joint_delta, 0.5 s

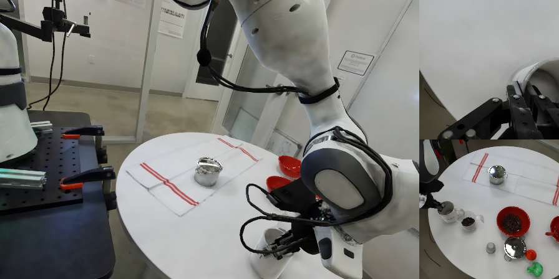R joints -28 62 -16 -78 33 117 23, 521 -353 82, -7 40 -91, 99 16 0, 8. Camera 132 -523 490, 55 72 -42, 84 -48 26

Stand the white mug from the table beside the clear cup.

R495497508496493499492533
